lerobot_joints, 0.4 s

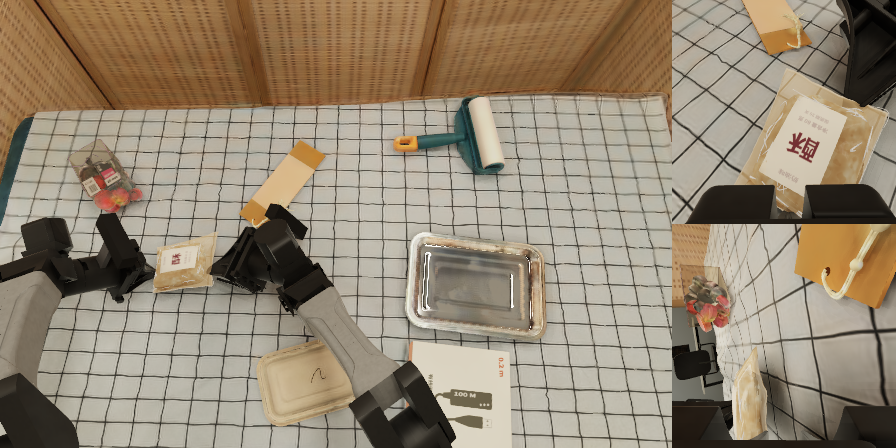R joints 35 154 121 -2 -27 69, 474 218 22, 33 79 -51, -15 -49 -86, 27. L joints 22 134 103 -47 45 72, 474 343 13, 40 -61 -69, -82 -57 3, 0. Camera 244 -14 871, 37 1 -93, 2 -100 -1
{"right_j1.pos": 34.6, "right_j2.pos": 154.3, "right_j3.pos": 121.4, "right_j4.pos": -2.1, "right_j5.pos": -27.5, "right_j6.pos": 69.1, "right_grip.pos": 37, "left_j1.pos": 21.8, "left_j2.pos": 134.1, "left_j3.pos": 102.7, "left_j4.pos": -47.3, "left_j5.pos": 45.4, "left_j6.pos": 72.0, "left_grip.pos": 0}

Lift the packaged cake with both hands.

{"right_j1.pos": 34.8, "right_j2.pos": 151.5, "right_j3.pos": 114.4, "right_j4.pos": 17.8, "right_j5.pos": -31.9, "right_j6.pos": 75.2, "right_grip.pos": 64, "left_j1.pos": 21.0, "left_j2.pos": 134.2, "left_j3.pos": 102.6, "left_j4.pos": -47.2, "left_j5.pos": 46.4, "left_j6.pos": 71.4, "left_grip.pos": 0}
